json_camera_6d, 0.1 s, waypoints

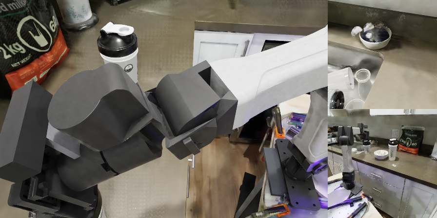R -168 131 321, -89 42 19, -21 -73 65, 39. Camera 493, 0 -66 -75
{"arm": {"position": [-0.168, 0.131, 0.321], "rotation": [-0.412, -0.533, -0.739, -0.210, -0.734, 0.646], "gripper": 0.039}}

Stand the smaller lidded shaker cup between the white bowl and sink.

{"arm": {"position": [-0.163, 0.134, 0.319], "rotation": [-0.417, -0.531, -0.738, -0.216, -0.731, 0.648], "gripper": 0.000}}
